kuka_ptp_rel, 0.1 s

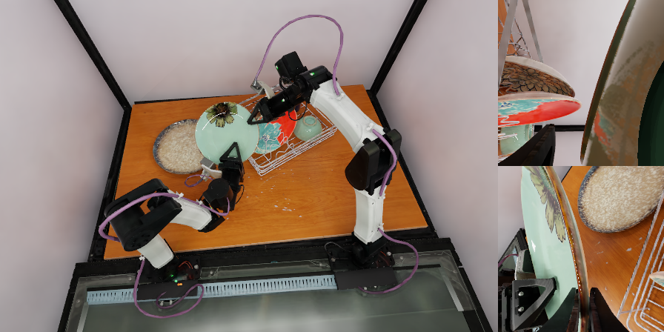R joints 25 116 120 -64 -43 1, 372 11 269, 0 78 -63, 62 -49 -61, 6. L joints -55 93 23 77 -41 -88, 311 66 204, 97 -22 9, -8 7 99, 40. Camera -161 36 883, 52 -1 -86, -6 -100 -3

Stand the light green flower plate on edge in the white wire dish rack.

R: PTP_REL {A1 0.16, A2 -0.08, A3 -0.19, A4 -0.10, A5 0.21, A6 -0.24}
R: GRIP(0.0)
L: PTP_REL {A1 -1.01, A2 -0.94, A3 -1.14, A4 0.17, A5 -1.14, A6 0.03}
L: GRIP(39.6)
